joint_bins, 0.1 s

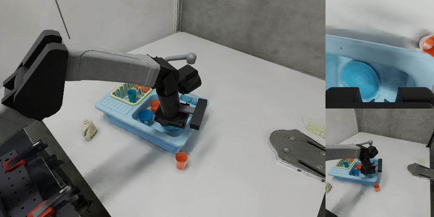R joints -15 152 127 -51 -5 55, 530 -92 95, 26 1 -97, -90 -35 -25, 16. Camera 214 -394 568, 53 51 -68, 70 -72 0

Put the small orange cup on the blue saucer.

126 125 130 123 127 122 55
